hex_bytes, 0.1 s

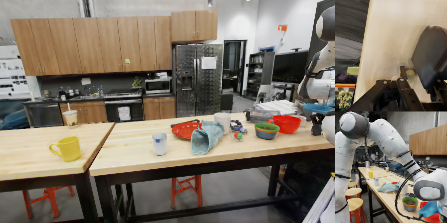R 859 403 798, 10 99 4, -34 -1 94, 28. Camera 421, -1 28 96, 100 5 0

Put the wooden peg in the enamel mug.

7F97F58018027F8814AD2
